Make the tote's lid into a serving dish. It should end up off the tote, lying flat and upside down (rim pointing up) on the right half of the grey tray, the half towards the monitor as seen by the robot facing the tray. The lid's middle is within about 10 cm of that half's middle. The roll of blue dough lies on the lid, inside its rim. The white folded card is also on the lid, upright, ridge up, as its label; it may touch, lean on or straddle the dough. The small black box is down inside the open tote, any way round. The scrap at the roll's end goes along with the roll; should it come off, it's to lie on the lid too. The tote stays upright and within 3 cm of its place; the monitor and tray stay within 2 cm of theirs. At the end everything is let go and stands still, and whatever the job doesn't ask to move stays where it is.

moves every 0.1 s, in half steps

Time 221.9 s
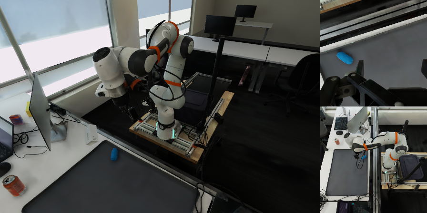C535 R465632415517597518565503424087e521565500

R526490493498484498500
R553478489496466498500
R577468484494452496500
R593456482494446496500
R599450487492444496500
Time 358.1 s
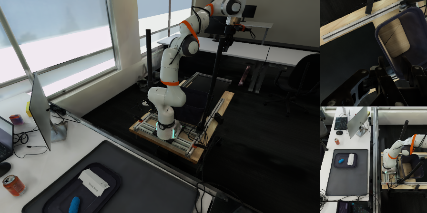C535 R619596566489599490418485444030e536573516

R504476496
R502484496
R502492498
hold
hold
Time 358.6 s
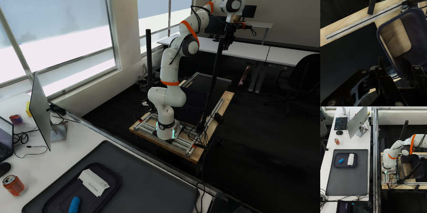C535 R619593565491599491418488444030e536573516

R502504502
hold
hold
hold
hold
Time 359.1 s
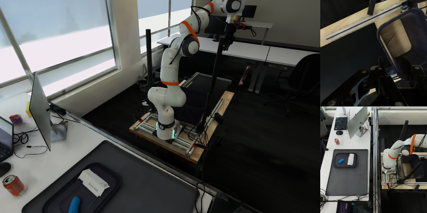C535 R619594566491599491418487444030e537573517

hold
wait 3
R504528490496502502526
R511556484492504504526
R517584477490506506523
R519578479490506502513
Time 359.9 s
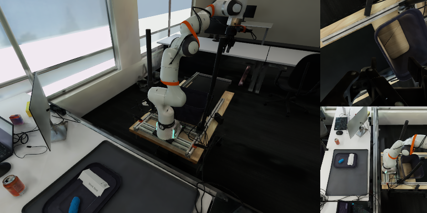C535 R621599564487598488417483446054e537573517

R521584477490506500500
R519588477490506500500
R517594475490506500500
R511578481492506500500
R511580479490506500500
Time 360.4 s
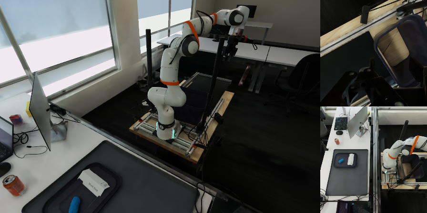C535 R625614560484597483416477450056e536573517

R511584479490506498500
R515594477488508497500
R513580481490508498500
R513584481488508497500
R517586479488508497500
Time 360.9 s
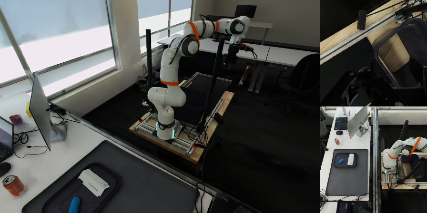C535 R627628556480596479416472454056e537574518

R521596477486508497500
R519582481488506497500
R519586481488506495500
R521588479488506495500
R521596477488508495500
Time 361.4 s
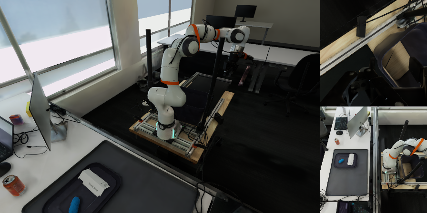C535 R630642552477594474415468459056e538575521

R517582479490506496500
R517586479490506496500
R515590481492506496500
R513598479492508496500
R511584484494506496500
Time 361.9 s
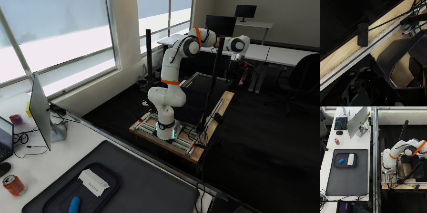C535 R633656548476592470414465463056e540578524

R507588486496506496500
R505592488498506494500
R502602490500508494500
R498586492502506494500
R494590492504506494500
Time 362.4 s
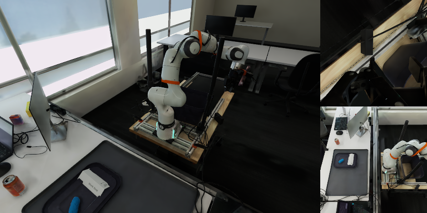C535 R635671544476592469412465466056e541580526

R492594494506506492500
R490604494508506492500
R488588495506504492500
R484590495508504492500
R482594497510502490500
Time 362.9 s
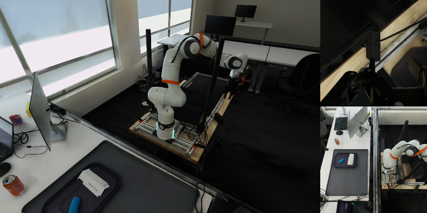C535 R635685540478593472410469468056e542580527

R480600499512502491500
R478588501510502492500
R476580503510500492500
R480572505510498492500
R482564505510498492500
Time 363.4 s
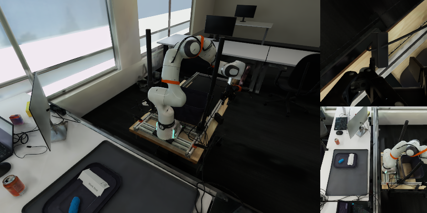C535 R634697538481595476408474469056e542581528

R482558505510496494500
R484550505508496496500
R484544507508496496500
R486540509506496496500
R485538511506496496500
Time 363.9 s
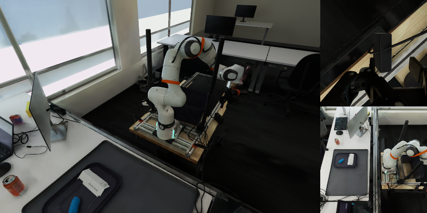C535 R633704537482596479408476469056e542581528

R485536511506496496500
R485536511506496496500
R486532509506496496500
R485526511504496496500
R487522511504496496500
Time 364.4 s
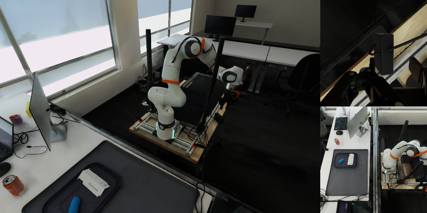C535 R632707536483597480408478469056e543581528

R487518513504496498500
R487518513504496498500
R487516513504496498500
R487514511
R490508508
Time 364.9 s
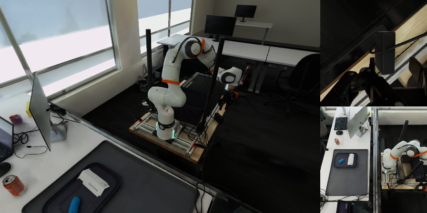C535 R631710538484597481408479468056e543581528

R494500504
R496494502
R498492502
R498492502
R498494502
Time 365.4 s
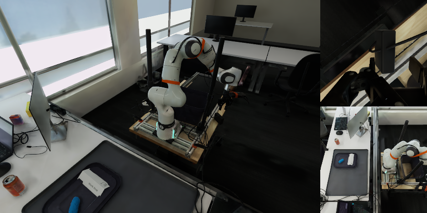C535 R631710538485597482408479467056e542581528

hold
hold
hold
hold
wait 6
R490528502505498488500
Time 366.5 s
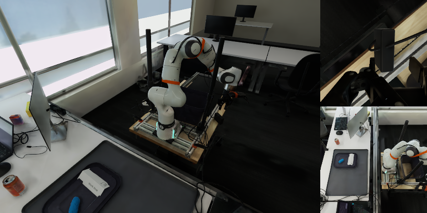C535 R631710538485597482408480467056e542580527

R482550503509498480500
R474564507513498475500
R468560508513498479500
R472548509511498484500
R480536507511500488500
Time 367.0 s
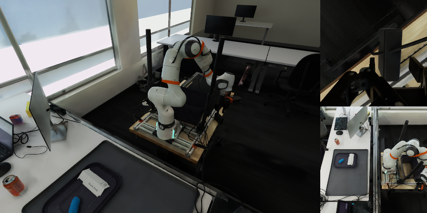C535 R628721538497599486407492465056e541580528

R490520508508500492500
R496516506508500494500
R500514504506500494500
R500516502506500496500
R502520500504500496500
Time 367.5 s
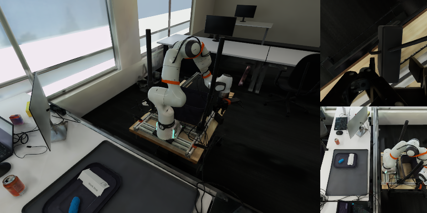C535 R627724539499599489406495465056e541580528

R502522500504500496500
R504524500504500494500
R506520500
R506516498502500496460
R506512498500500498460
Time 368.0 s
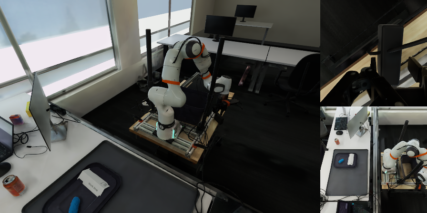C535 R626726539500600491406497465048e542581528

R508508498500500498460
R508508498500500498460
R506508498500500498467
R504508498500500498475
R504508498500500498475
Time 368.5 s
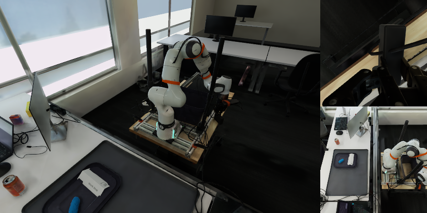C535 R626726539501600492406498465025e542581528

R504508498498500498475
R504508498
R504508498
R504508498
R504508498
R504508498
R504508498
R504508498
R504508498
R502508498
R502508498
R502508498
R502508498
R502508498
R502508498
R502508498
R502508498
R502508498
R504480496
R508450496
R510420496
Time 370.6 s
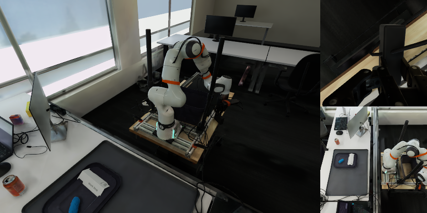C535 R628725538502600491407499464024e541580527

R510394498498502502490
R499358512493508512490
R493332520489514519490
R489360517491514518490
R491354518487518519490
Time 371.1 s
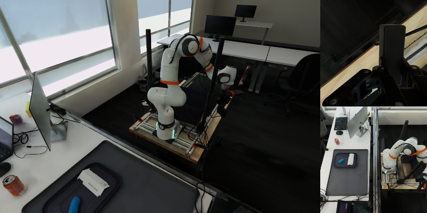C535 R630706541496599488406492467024e536575522

R489350512481520523490
R492332510473522527490
R497316514469524527490
R500356504475518519490
R496358502471522517490
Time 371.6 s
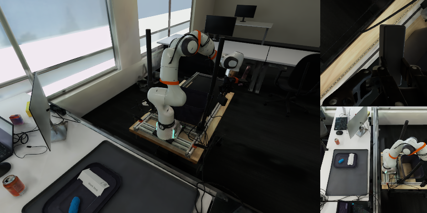C535 R628681548480596482406475476024e536575521

R488358495467526516490
R464374496465532510490
R448390500470534503490
R428410497472536497490
R436430489476528497490
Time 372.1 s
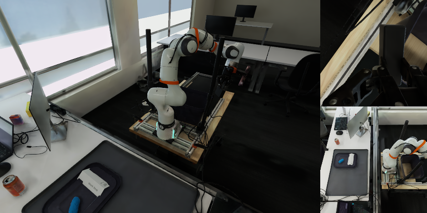C535 R621667552471592474405469494024e535575522

R423442486480528491490
R411454482485530487490
R393462479487532485490
R407468480491526488490
R405474481495526486490
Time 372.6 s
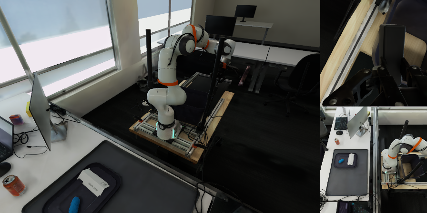C535 R608662555474592470404475510024e528570513

R405480481495528484490
R397484483495532482490
R413484486497526484490
R410486488497526484490
R410490488497528482490
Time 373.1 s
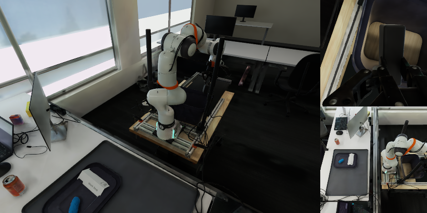C535 R593662557477593472404483524024e526565496

R404494487495530480490
R421494486495524482490
R425508482495522482490
R429524481497524480490
R427538478497526480490
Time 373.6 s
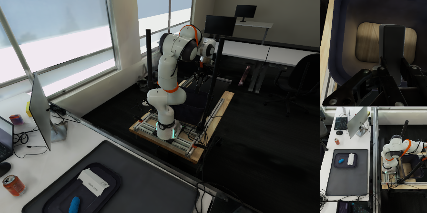C535 R577665559481594473407492537024e524565484

R443530477497520482490
R457544472499516484490
R471556469501514486490
R478572467503514486490
R484558467501510488490
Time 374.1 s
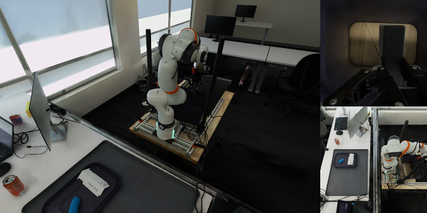C535 R569677559484596475410496543024e523565479

R490562465500508490490
R496566468502506490490
R500576468502506490490
R502562468500506490490
R504568468500506492490
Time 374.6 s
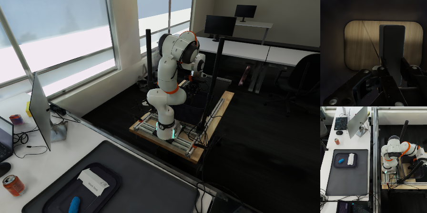C535 R566690556486597479410497544024e523565480

R507576470500504492490
R507586470500504492490
R507572470498504492490
R507574472498502492490
R507576474498500494490
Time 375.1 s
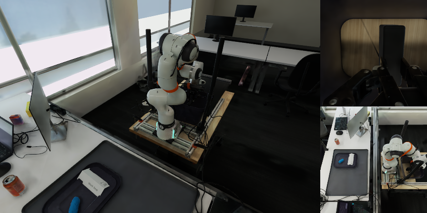C535 R565704554489598482411498546024e524565486

R507578476500500494490
R505566478
R501558482
R499548488
R498542492500500500490
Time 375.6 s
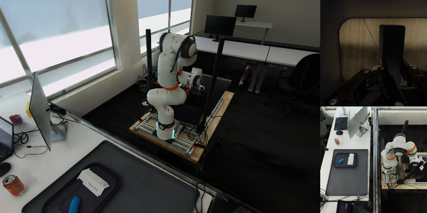C535 R566716551491598483411500546024e524565496

R500528494
R500524494
R500520496
R498520496
R498520496
